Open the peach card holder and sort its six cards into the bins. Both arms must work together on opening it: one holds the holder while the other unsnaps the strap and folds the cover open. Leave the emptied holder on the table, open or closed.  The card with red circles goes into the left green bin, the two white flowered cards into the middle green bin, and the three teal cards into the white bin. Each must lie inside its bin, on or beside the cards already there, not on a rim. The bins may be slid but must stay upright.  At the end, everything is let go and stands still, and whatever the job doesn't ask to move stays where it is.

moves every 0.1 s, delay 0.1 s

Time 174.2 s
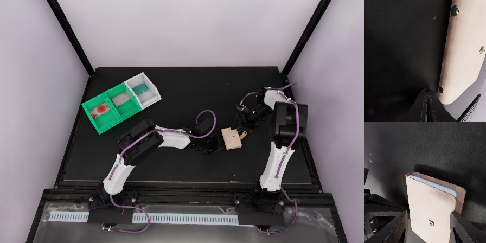C559 R558727374439578485578562510039 L541736353571570507568429517000

R492484509504501499500 L494423515509500480500
R494488510504501499500 L510424517512501478500
R495489511505500500500 L518424516513502477500
R497491513506500500500 L527424518514503475500
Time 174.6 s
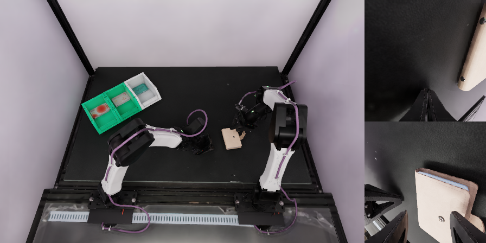C559 R556725373440578484578562509039 L531735353567574508571433522000

R498492514506500500500 L530427518514504475500
R498492514506501500500 L530427518514503475500
R498492515506501500500 L530427518514503475500
R498493514506501500500 L529430518513503476500
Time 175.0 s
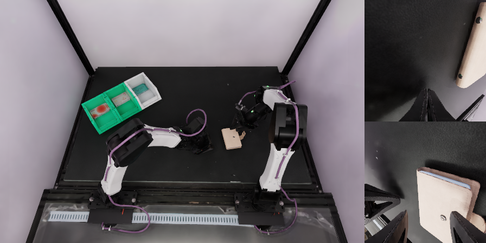C559 R556724373440578484578562509039 L532733353569572507570431521000

R498495511505500500500 L528436517513502478500
R496495507504500500500 L512442515512502480500
R494495504 L495449512510501484500
R493495502 L479454510509500487500
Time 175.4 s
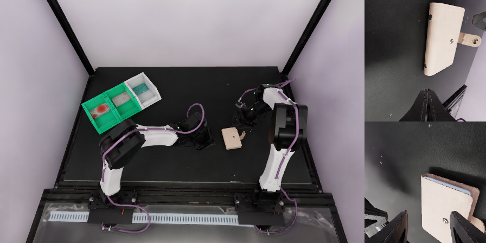C559 R555722375440579487578561511039 L534720355578562509560422515000

R495496502 L481469507507500491500
R495497501 L480475503505500493500
R495497501 L478481500504501494500
R493496500 L468482498503501496500
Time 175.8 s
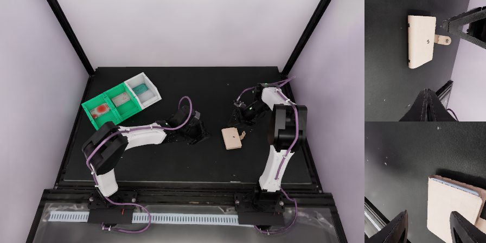C559 R553720375440579487578561511039 L525710356581557512555418513000

R494496501 L476484500503501496500
R492495500 L490488502504501496500
R489495499 L501498500503502497500
R484495498501500499500 L503507499
